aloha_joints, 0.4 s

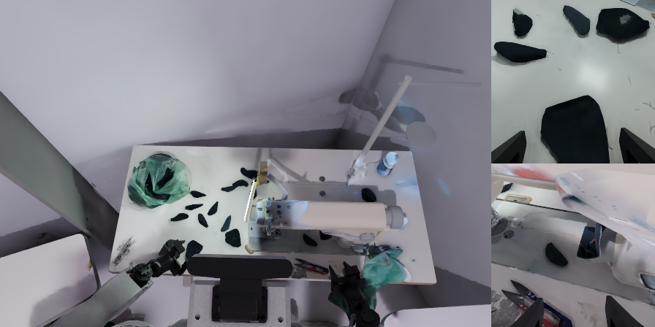R joints 51 3 -24 133 -1 -17 37, 277 -311 129, 85 23 -47, 26 -97 -1, 47. L joints -29 60 -22 -115 28 6 9, 344 212 27, 55 -62 -56, -76 -65 -3, 72. Camera 26 -19 1409, 44 2 -90, 3 -100 -1
[-0.502, 1.042, -0.379, -2.015, 0.493, 0.098, 0.165, 0.80, 0.894, 0.047, -0.426, 2.326, -0.018, -0.300, 0.638, 0.52]

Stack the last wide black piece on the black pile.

[-0.477, 1.004, -0.401, -1.998, 0.475, 0.107, 0.152, 0.80, 0.894, 0.047, -0.426, 2.326, -0.018, -0.300, 0.638, 0.52]
